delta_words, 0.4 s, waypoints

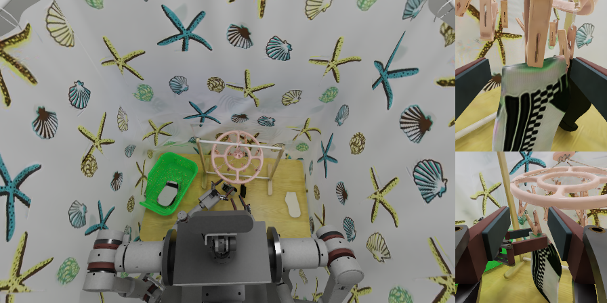R 54 1213 416, -40 -20 89, 89 12 43, 41. L 14 1268 528, 74 2 67, 67 0 -74, 77. Camera 1450, 1 86 51, 100 -1 0

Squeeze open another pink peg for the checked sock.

R open 1 L left 71 up 7 near 66 tipaway 0 open 1
